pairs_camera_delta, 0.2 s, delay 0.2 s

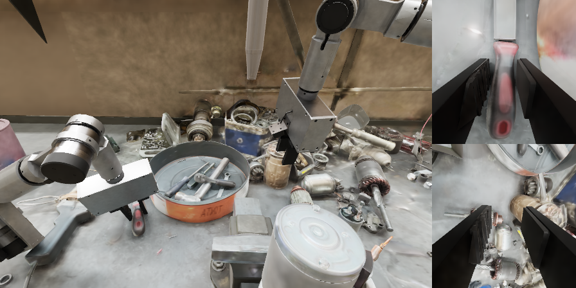R 171 22 504, 0 71 71, -11 -70 70, 34. L -209 176 541, -2 67 74, 90 -31 30, 29. Base. Camera 441, 1 -87 -49

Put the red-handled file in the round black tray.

R: position x=+0 y=+0 z=+0 grip=-2 | L: position x=-3 y=-3 z=-3 rotation rx=-0.3 ry=-0.4 rz=+0.5 grip=-29 | base forward=+0 left=+0 turn_left=+0.0
